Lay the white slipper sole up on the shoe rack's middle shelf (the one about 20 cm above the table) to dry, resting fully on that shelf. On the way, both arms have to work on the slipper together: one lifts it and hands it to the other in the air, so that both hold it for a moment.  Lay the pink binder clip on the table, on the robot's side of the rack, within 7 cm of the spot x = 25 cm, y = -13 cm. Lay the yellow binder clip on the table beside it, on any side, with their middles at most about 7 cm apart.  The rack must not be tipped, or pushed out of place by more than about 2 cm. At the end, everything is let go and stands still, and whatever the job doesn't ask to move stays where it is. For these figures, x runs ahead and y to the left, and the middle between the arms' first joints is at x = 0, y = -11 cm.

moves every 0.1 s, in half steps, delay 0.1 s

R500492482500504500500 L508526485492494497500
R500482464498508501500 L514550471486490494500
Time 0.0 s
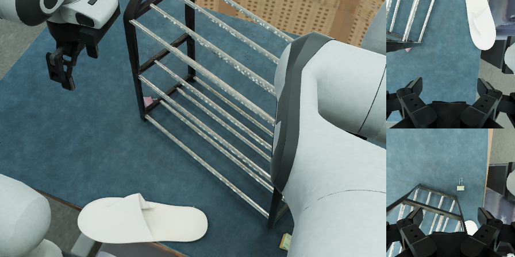C555 R562676356497600499457498410085e514591247 L446678407499600497461496408085e402589301

R500474446498512501500 L521574456479486493500
R490466436496516502500 L524590450475482490500
R481462434496518502500 L528598448476480487500
R470462435496520502500 L529598450476480487500
R459462440496520500485 L529596450476480487489
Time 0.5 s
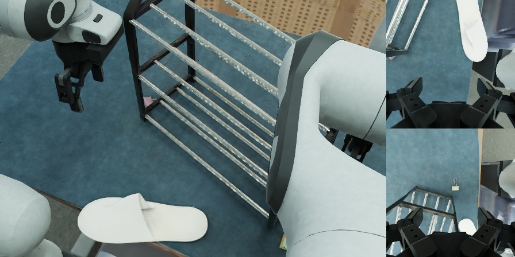C555 R560668347496600499450497413083e510596240 L450693397506598481470484406083e403587306

R450464444496522500485 L531594449474480488489
R444464450496522500489 L532594451474480488492
R440466456496522500483 L532594451473478491490
R439468459493522499485 L531594449472478494490
R441468462493522499485 L531594449473478495493
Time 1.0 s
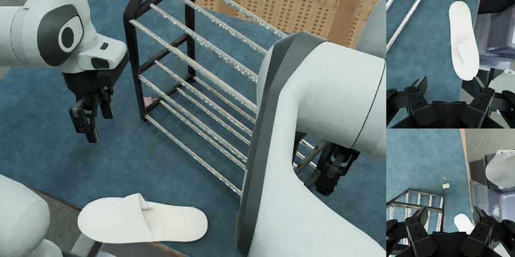C555 R552662340497600497441496419063e506602233 L454707389514594468478472407063e406584315

R441468467493522499483 L531592449472478498494
R440468469492520497492 L529590450471478501494
R445472474492518497493 L526584454472478503500
R458478478493516499500 L519566466479482503500
R463480478493514499500 L517558471481486503500
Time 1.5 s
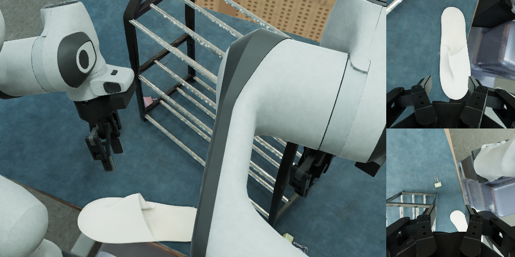C555 R542657336499600494433495425047e502607229 L459721380520587455488457410057e412582329

R464482477493514499500 L514550475484486503500
R464482477494514501500 L516544479486488503500
R468482480494512501500 L514540484487490502500
R473484482494512501500 L512534488489492501500
R476486483496510500500 L512530492492494502500
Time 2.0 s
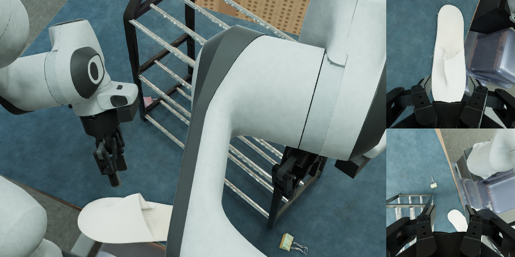C555 R537654333500600492429494429047e500609227 L461727375522583449494449414057e417582338

R477488485496510500500 L510528493494494501500
R477490485496510500500 L511526495496494500500
R479490484494510501500 L512526492495496498500
R480492487494508501500 L510522493495496498500
R486494489496506502500 L507518496
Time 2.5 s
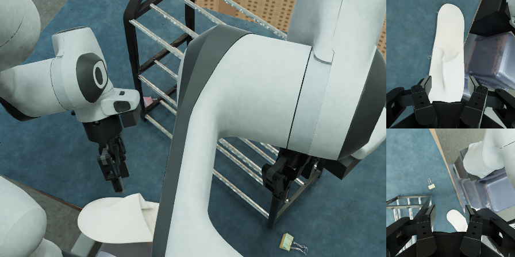C555 R534652332501600491427495432047e499611227 L462730373523582447498446416057e419583342

R489494492496506502500 L505516502
R491496491496506502500 L506512504
R491496491496506502500 L504512504
R491498491496504502500 L504510503
R493498495 L501508502
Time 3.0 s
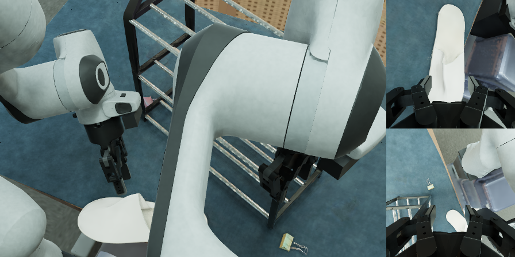C555 R533652331501599490426494433047e498611227 L463732373524581446498445416057e421583344

R496498497
hold
hold
hold
hold
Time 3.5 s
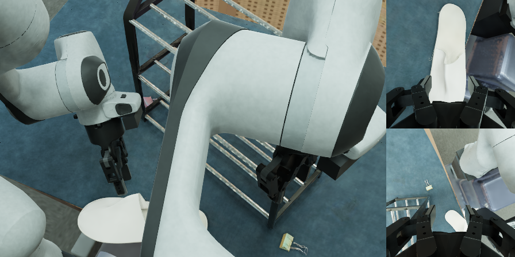C555 R533652331500599489425493434047e497611227 L463732374524581446498445416057e422583346

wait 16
L505522484
L512544470
L515558462499502503500
L512566461498504505500
L509560469498506505500
L508552476499506503500
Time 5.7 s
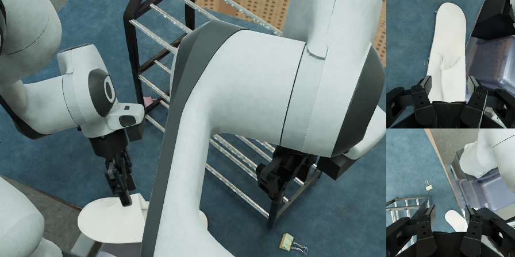C555 R533652331500599489425493434047e497611227 L465738368524581447499445416057e425584348

L505538487
L504526494
L504518500
L505512502
L506512504
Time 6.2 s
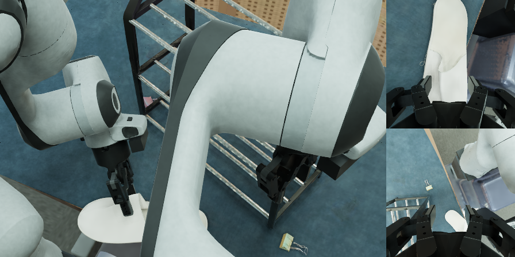C555 R533652331500599489425493434047e497611227 L465742366524581446498445416057e429586352

L505512502
L505510502499502503460
L504508503498500501460
L502506504498500501460
L499502503500500500460
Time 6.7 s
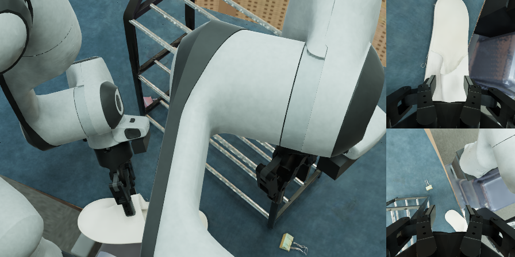C555 R533652331500599489426493434047e498611227 L466743366523581446497445417034e430586353

L498500501500500500466
L498502505503500501476
L496504506503500501478
L496504506503500501479
L496504506503500501479
L496504506
L496504506
L496504506
L496504506
R483504511496504502500 L496474511508506498490
R464506522492506502500 L495444516512512496490
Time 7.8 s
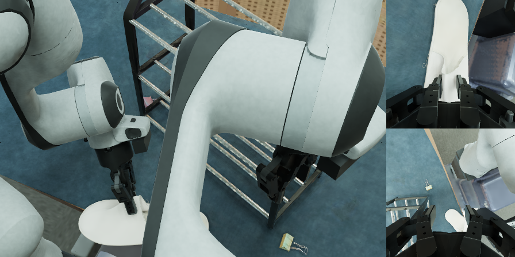C555 R533652331500599489426493434047e498610228 L466743365523580445497444417021e429586352

R450510534489508501500 L495416521514518493490
R457508530490508498500 L492420515513514494490
R453506532489510496500 L488408512513516494490
R450504534489512496500 L480402510513520496490
R446504536489512496500 L478400509513522496490
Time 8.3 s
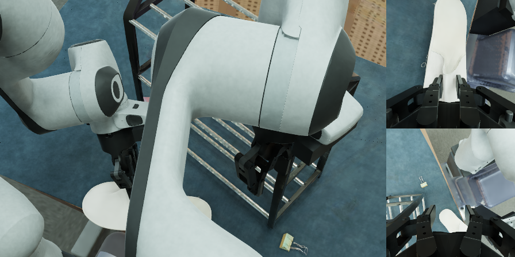C555 R525654335499599484424489436047e498606232 L468732371521584449482452414019e422583342

R441504538487512497500 L476396514519526493490
R438506542486512498500 L474394520521530492490
R451504536487512497500 L473412513517524494490
R448504539487512497500 L473414518520528490490
R443504544486514498500 L472412520522532487490
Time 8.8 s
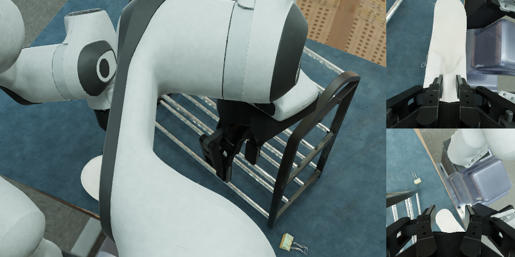C555 R514655341499597478421485440047e499600240 L468716376518588456465464413019e411582326

R436504552484514499500 L470410526526538485490
R434504555484514499500 L470408526527538482490
R436504560482516500500 L469410524529538481490
R439504561482516500500 L468416520531538480490
R442504562480516501500 L466422517531538478490
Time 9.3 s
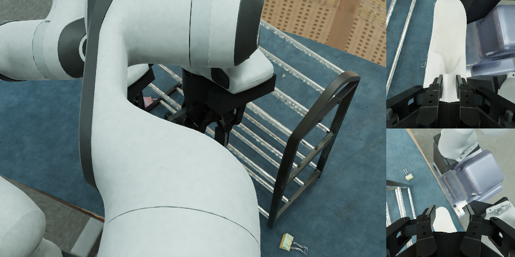C555 R502657350497595470418481446047e501593251 L467702383520593468442485420019e401585313

R442506562481514503500 L466426512531536478490
R442506562481514503500 L465430506531536476490
R442506562481514503500 L465436502531536476490
R445506561481514503500 L467440496531536476490e428566408
R447506560482512504500 L468444494532534475490e427570411
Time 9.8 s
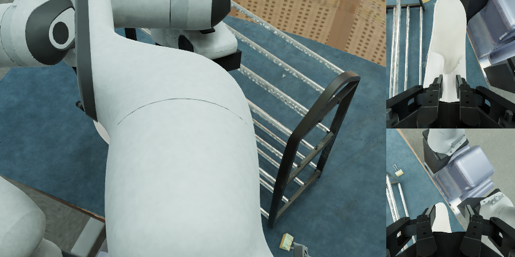C555 R492658359494592461415475453047e505587267 L466689389530593481425511435019e392591302

R451508558482512504500 L469446491531534473490
R453510554482512504500 L467446492531534473490
R460512549484512503500 L469448491530534474490
R467512541486510503500 L471452487527530478490
R477510534489508501500 L477464485522526482490
